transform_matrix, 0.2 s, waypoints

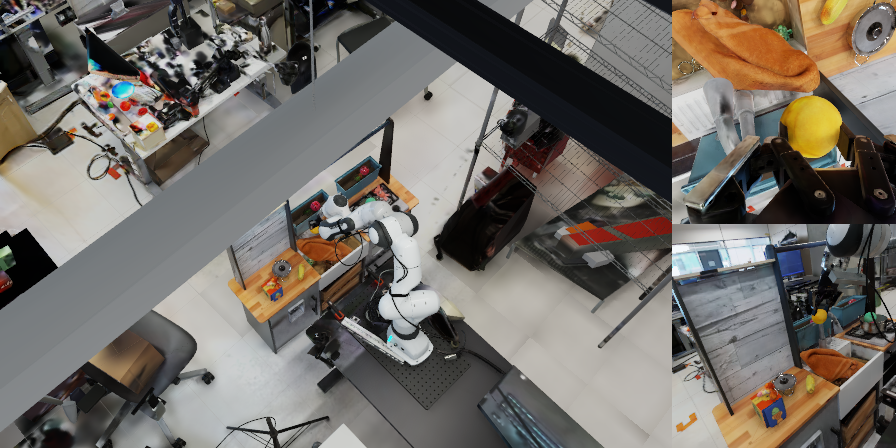R 682 -48 401, 33 17 -93, 23 94 25, 50. Camera -612 942 3153, 39 -34 -86, -64 -76 1
matrix: -0.916 0.229 0.329 0.682 0.295 0.941 0.166 -0.048 -0.271 0.249 -0.930 0.401; gripper: 0.050

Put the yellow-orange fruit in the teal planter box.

matrix: -0.924 0.157 0.348 0.722 0.216 0.966 0.139 -0.052 -0.314 0.204 -0.927 0.397; gripper: 0.010
